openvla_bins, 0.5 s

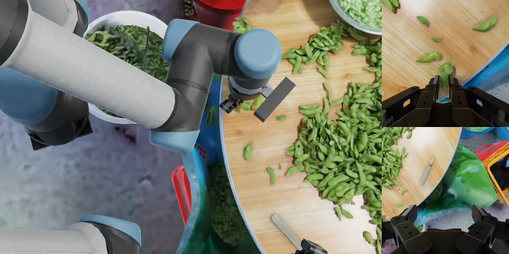R 147 242 719, 0 19 98, -39 91 -17, 85. L 109 -68 1045, 0 18 98, -67 73 -14, 14. Camera 1061, 0 -18 -98

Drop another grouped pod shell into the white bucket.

128 128 128 128 128 128 255 113 115 128 128 126 120 0
